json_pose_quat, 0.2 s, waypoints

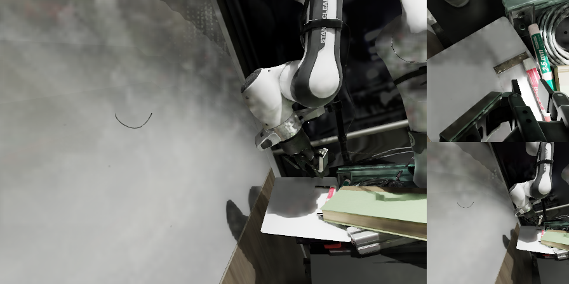R 281 -25 104, -17 -28 -95, -84 54 0, 27. Camera 204 602 419, 49 -86 -18, -83 -39 -39
{"arm": {"position": [0.281, -0.025, 0.104], "rotation": [0.144, 0.475, -0.864, 0.080], "gripper": 0.027}}

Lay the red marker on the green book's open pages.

{"arm": {"position": [0.266, 0.003, 0.110], "rotation": [0.161, 0.607, -0.768, 0.127]}}
